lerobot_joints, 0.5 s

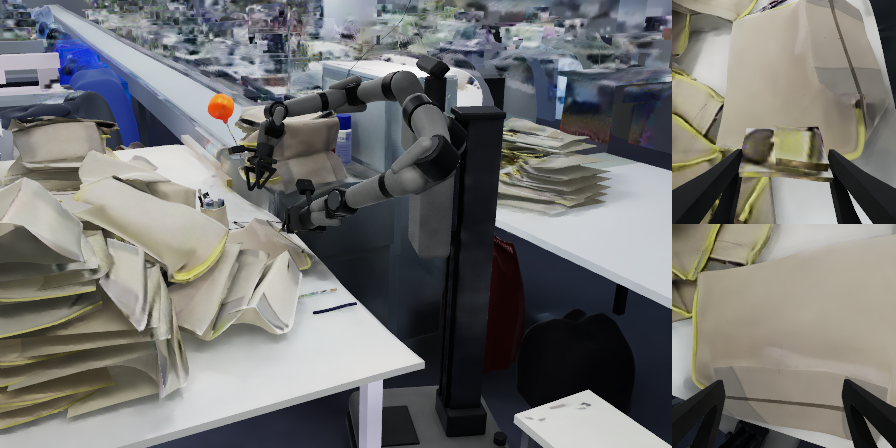R joints -58 60 -51 -94 89 59 -8, 487 -210 209, 28 45 -85, 38 -87 -33, 75. L joints -44 77 -70 -129 34 2 -12, 382 74 174, 42 -74 -53, -91 -37 -20, 54. Camera 443 1799 812, -10 -93 -34, -99 10 0
{"right_j1.pos": -58.5, "right_j2.pos": 59.6, "right_j3.pos": -50.5, "right_j4.pos": -94.1, "right_j5.pos": 89.4, "right_j6.pos": 58.6, "right_j7.pos": -7.8, "right_grip.pos": 83, "left_j1.pos": -44.1, "left_j2.pos": 76.9, "left_j3.pos": -69.8, "left_j4.pos": -128.8, "left_j5.pos": 34.0, "left_j6.pos": 2.0, "left_j7.pos": -12.3, "left_grip.pos": 60}

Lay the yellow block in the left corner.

{"right_j1.pos": -57.6, "right_j2.pos": 59.6, "right_j3.pos": -49.7, "right_j4.pos": -92.4, "right_j5.pos": 86.9, "right_j6.pos": 56.1, "right_j7.pos": -8.5, "right_grip.pos": 85, "left_j1.pos": -42.0, "left_j2.pos": 82.1, "left_j3.pos": -71.0, "left_j4.pos": -128.2, "left_j5.pos": 33.9, "left_j6.pos": -4.2, "left_j7.pos": -12.0, "left_grip.pos": 14}
